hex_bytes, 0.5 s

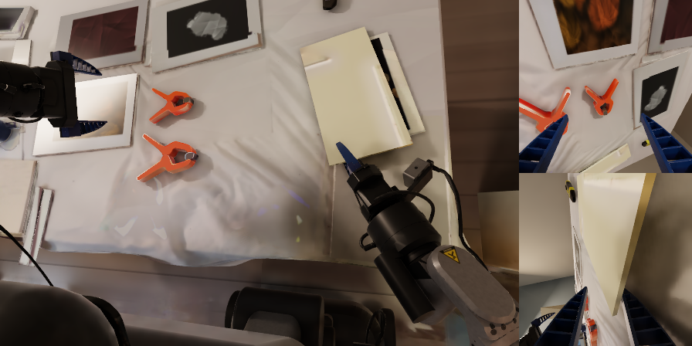R -14 664 205, -41 36 84, 16 93 -33, 41. L -496 545 334, 17 92 35, 4 -36 93, 94. Camera 699, -26 93 25, 96 26 0

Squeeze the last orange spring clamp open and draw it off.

80080080080080080096C82B7F07907BA80881411C
